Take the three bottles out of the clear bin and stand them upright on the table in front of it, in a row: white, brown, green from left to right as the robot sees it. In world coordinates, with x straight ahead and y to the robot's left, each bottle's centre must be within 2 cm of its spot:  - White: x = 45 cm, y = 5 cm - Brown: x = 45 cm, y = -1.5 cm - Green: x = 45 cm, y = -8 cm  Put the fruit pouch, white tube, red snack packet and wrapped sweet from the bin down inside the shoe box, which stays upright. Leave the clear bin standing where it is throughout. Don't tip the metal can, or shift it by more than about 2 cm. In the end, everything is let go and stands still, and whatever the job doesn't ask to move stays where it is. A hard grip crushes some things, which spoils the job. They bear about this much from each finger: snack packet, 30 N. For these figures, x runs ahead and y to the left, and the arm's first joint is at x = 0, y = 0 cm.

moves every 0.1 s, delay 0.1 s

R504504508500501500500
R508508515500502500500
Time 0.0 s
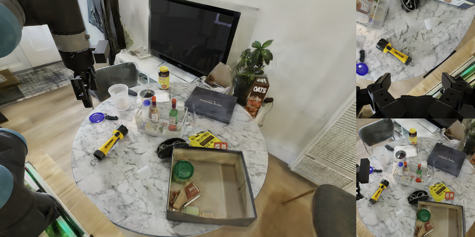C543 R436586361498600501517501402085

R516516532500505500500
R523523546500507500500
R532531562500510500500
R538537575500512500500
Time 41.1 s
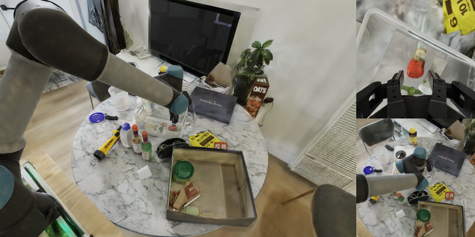C543 R501668420503600493523493403043

R497523499497497491500
R497520499498498494500
R498517500500499499500
R498514501502500502500
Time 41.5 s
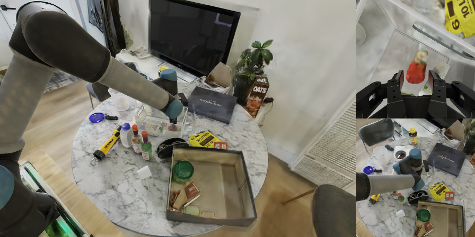C543 R501672420509599492525490404043

R497512503505500506500
R497511504507500508500
R498510505508500507500
R499509504508500505500
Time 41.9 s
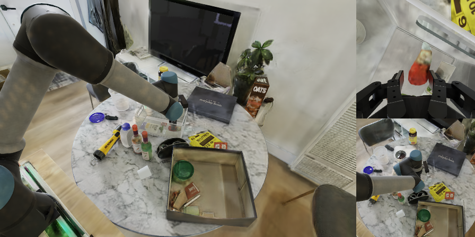C543 R500675421504600496525495403043

R499509504506500502500
R499510503505500499500
R498511502504500498500
R498511501504500496500
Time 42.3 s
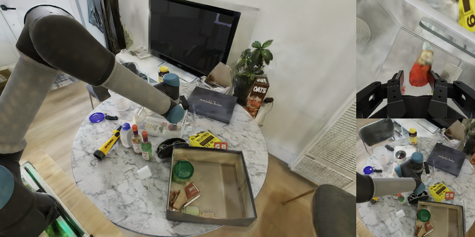C543 R500676422504600501526500403043

R498510500503500497500
R498508499
R498506499501500499494
R498504499500500500494
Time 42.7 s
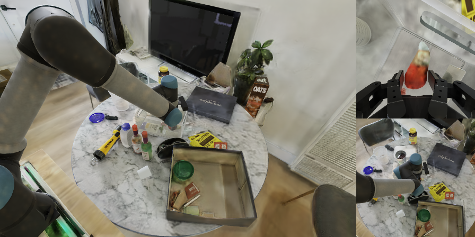C543 R500677423506600504526502403043

R498504499500500500494
R498503499
R498502499
R498502499
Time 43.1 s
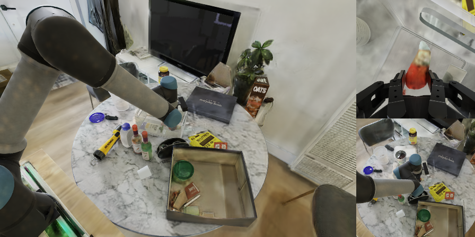C543 R500678422507600504526502403037

hold
hold
hold
hold
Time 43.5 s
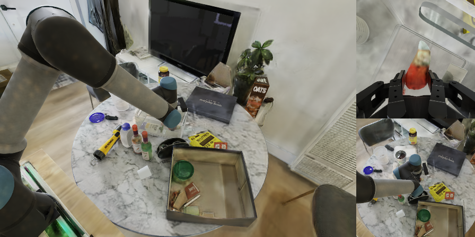C543 R499678422506600503526502403037

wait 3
R501499501
hold
hold
R500492501
R500485501
R498470501
R497456502
R495441502
R494431503
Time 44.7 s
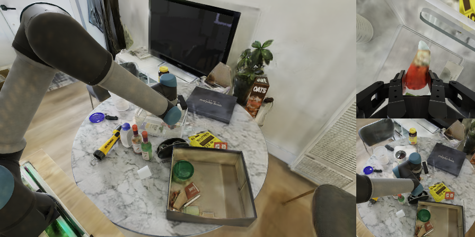C543 R499672422506600503526502403037

R494423503
R493419503
R494428502
R495438502
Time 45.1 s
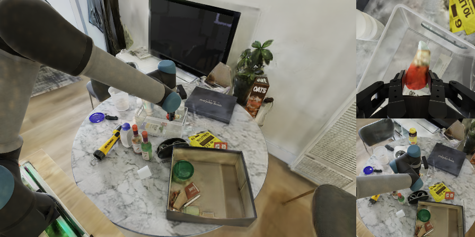C543 R497655423506600503526502403037

R497453501
R498465501
R499477501
R500485501
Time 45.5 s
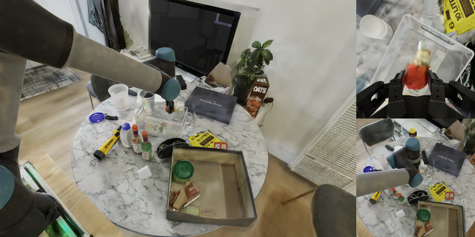C543 R496645423506600503526502403037

R501490501
R501493501
R501494501
R501495501
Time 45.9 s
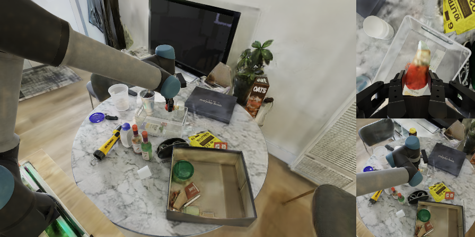C543 R496643423506600503526502403037

R501496500
R501498500
hold
hold
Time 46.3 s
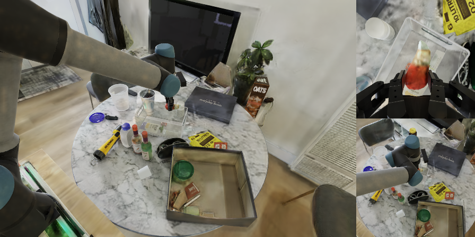C543 R496642423506600504526502403037

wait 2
R506497492
R511493485500498500500
R524487468500495500500
R535483453500493501500
R547484435500491501500
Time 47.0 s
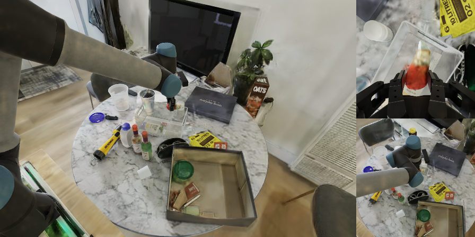C543 R500640419507600504528502404037

R556486421500489501500
R562490411500488501500
R566493406500487501500
R567495403500487501500
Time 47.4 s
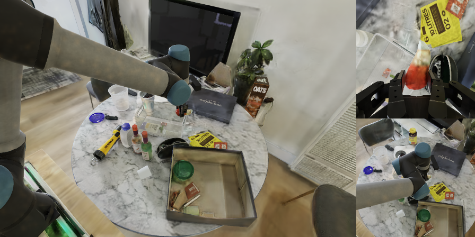C543 R514636401506600504537502407037

R568497401500486500500
R568497401500486500500
R568497401500486500500
R569497401500486500500
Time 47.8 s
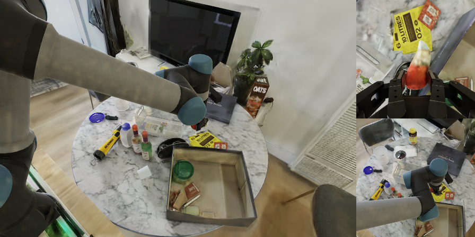C543 R530635377506600505547502412037

R569498401500487501500
R567510405500487501500
R565522409500487501500
R552546429500490501500
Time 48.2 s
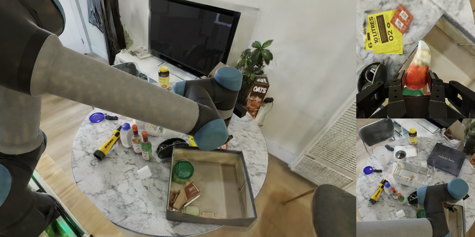C543 R547635355505600505557502418037

R539567448500493501500
R526584469500496501500
R516595484
R510594493
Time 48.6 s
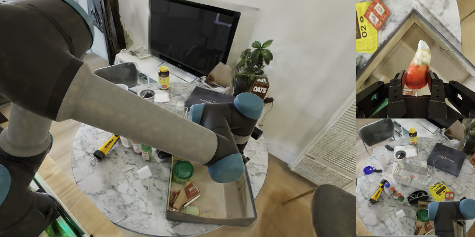C543 R556650343504600505562502421037

R505590498
R502574499
R500560500
R499544500
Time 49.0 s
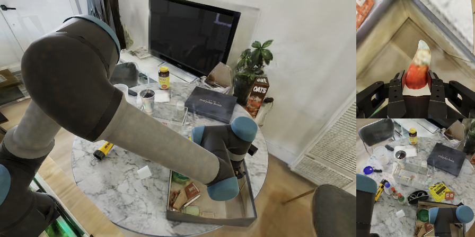C543 R558669343504600505562502422037

R498533500
R498522499
R497515499
R497510499501500500509
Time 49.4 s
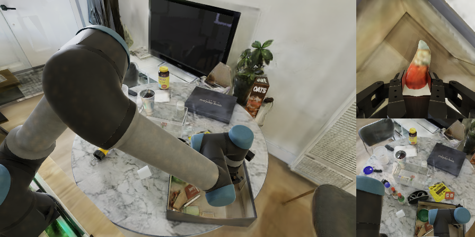C543 R558675343504600505562501422037

R497508499501500500509
R497506499501500501509
R497506499500500501509
R497505499
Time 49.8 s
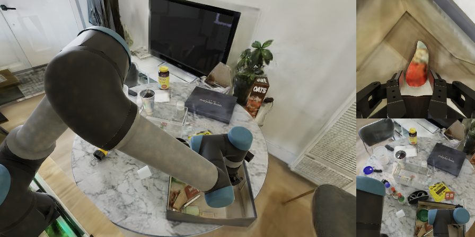C543 R558676343505600506562502422046

R498504499
R498503499
R499501500
hold
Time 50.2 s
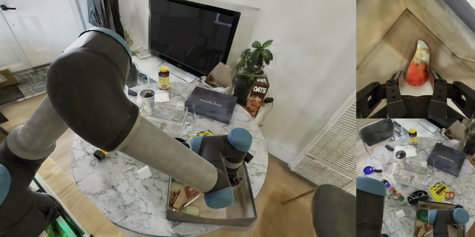C543 R557677343504600506562502422046

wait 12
R501490500
R501481499500498500500
R500460499500495500500
R498442498500493500500
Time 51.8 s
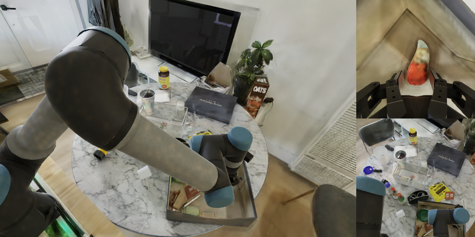C543 R557675343504600506563502422046

R497421497499490500500
R496404496499488500500
R489396502499486500500
R483392509498484500500
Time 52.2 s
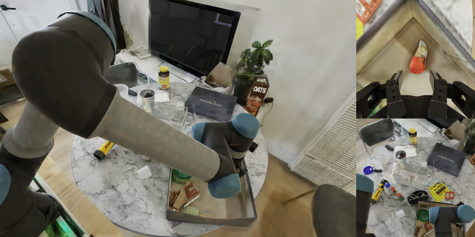C543 R557656342503600505569502428046

R467413531498483501500
R453434552498483501500
R442459570498483501500
R434477581498484501500
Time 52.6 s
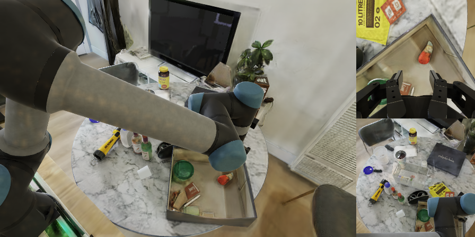C543 R549635351502600504578501438046

R429490587498485501500
R427496590498485501500
R425500591498485501500
R425501592498485500500
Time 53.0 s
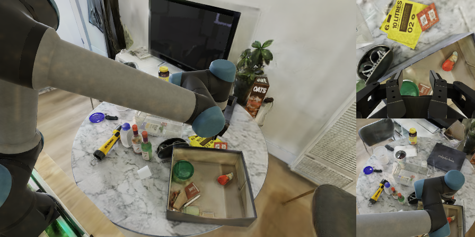C543 R533632372501600503586501448046

R425501592498485500500
R426501592498485500500
R426501592499485500500
R426501592499485501500
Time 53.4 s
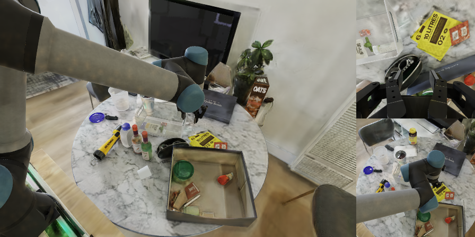C543 R515632395501600502591500460046

R426505592498485501500
R427508592498485501500
R437528579498487501500
R447545565498490501500
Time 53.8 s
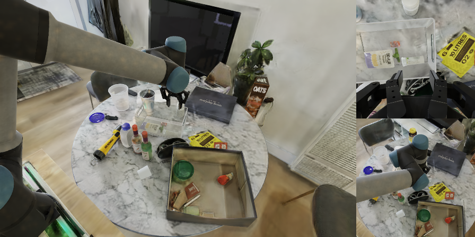C543 R498633417500600501596500471046

R463565544499493501500
R477579527499496500500
R487580514
R493578506
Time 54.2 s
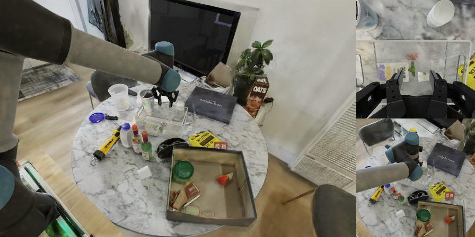C543 R490647428500600500597500477046

R496565501
R497553499
R498539498
R498529498
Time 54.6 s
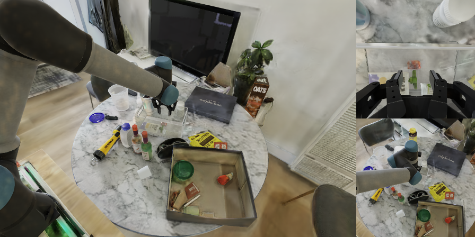C543 R489661429501600500597499477046

R498519498
R498513498
R498509498
R498507498
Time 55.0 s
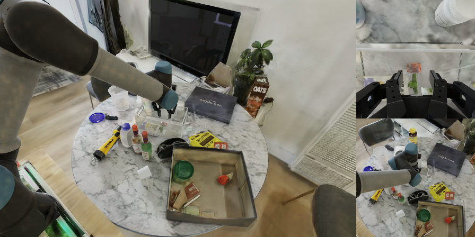C543 R489664429501600500597499477046

R498506498
R499505498
R499504498
R500502499
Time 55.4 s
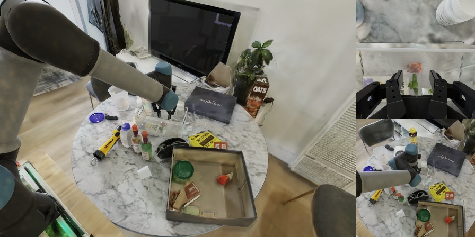C543 R489666428500600500597500477046

R500501499
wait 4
R500507501500503500500
R500515501500505500500
R499523502500506500500
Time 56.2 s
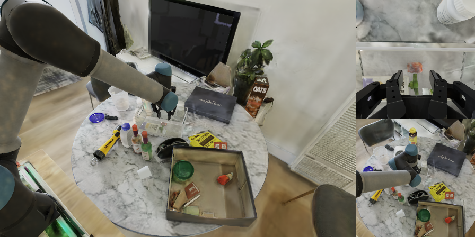C543 R489667428500600500597500476046

R499528502500506500500
R499528501500504500500
R498527501
R498522501
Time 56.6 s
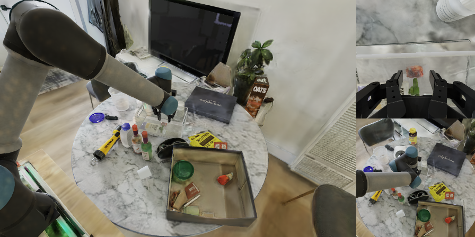C543 R489673429500600500596500472046

R498518501
R499514501
R499511501
R499507501
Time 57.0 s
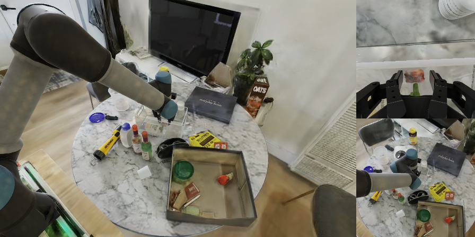C543 R489677429500600500596500471046

R499505501
R499503501500500500460
R499501501500500500460
R499501501500500500460
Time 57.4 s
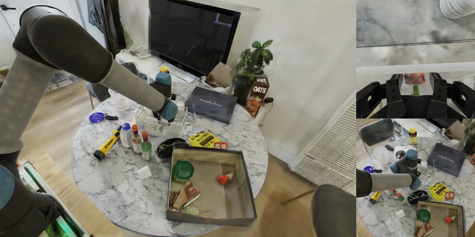C543 R489678429500600500596500471046

hold
R499500500500500500467
R499500500500500500470
R499493499500500500470
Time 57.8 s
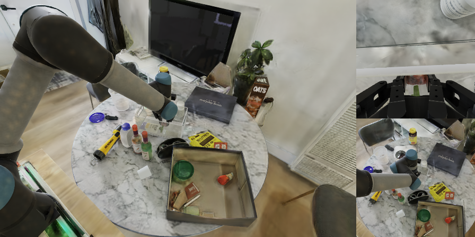C543 R489678429500600500596500471031

R499486499500500500470
R499471498
R500457497
R500441497
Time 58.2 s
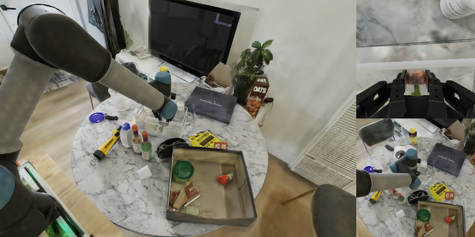C543 R488675429500600499596500471031

R500430496
R500423495
R501418495
R501427495
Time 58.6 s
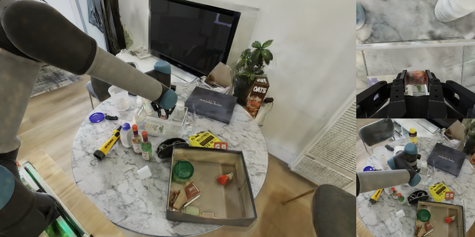C543 R488660428500600499596500471031

R502437496
R502452496
R503464497
R503475498
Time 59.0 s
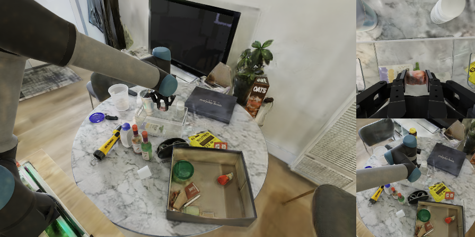C543 R487646427500600499596500472031

R503483498
R503488499
R504492499
R504493499
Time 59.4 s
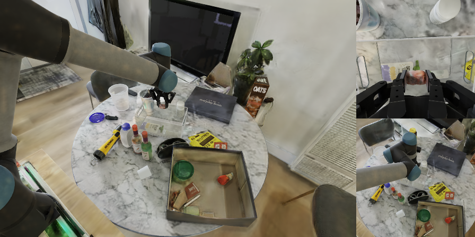C543 R487644427500600499596500472031

R504494499
R503495499
R502496499
R501498500
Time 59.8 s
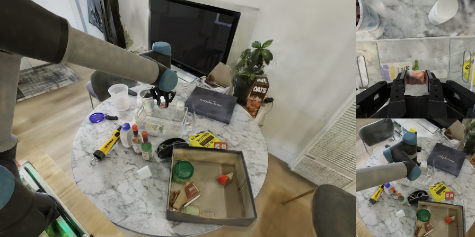C543 R488642427500600499596500471031

R501499500
hold
hold
hold
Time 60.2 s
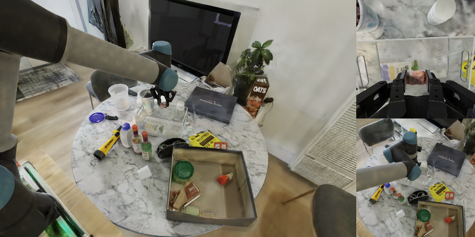C543 R488642427500600500596500471031

hold
R504498492500497500490
R510494485500495500490
R522488466500489500490
R532483450500483501490
R544483431500477501490
R553486417500473501490
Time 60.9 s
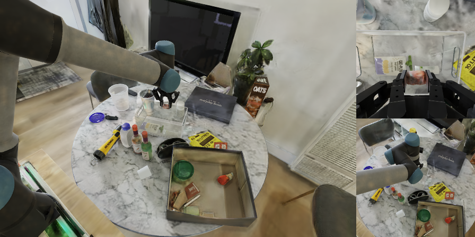C543 R494639418500600500598500481031

R559490408500470501490
R562493402500468500490
R563495399500468500490
R564497398500467500490
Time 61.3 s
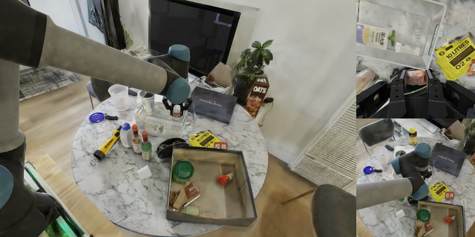C543 R509636396500600500600500506031

R564497398500467500490
R565497398500467500490
R565497398500467500490
R565497397500467500490
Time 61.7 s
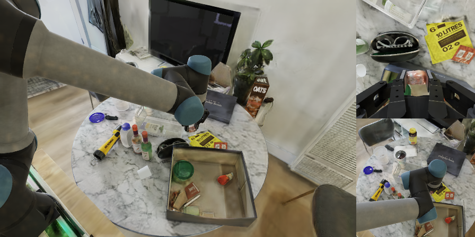C543 R527635369500600500593500537031

R566498397500467500490
R566499397500467501490
R564509401500467501490
R562520405500467501490
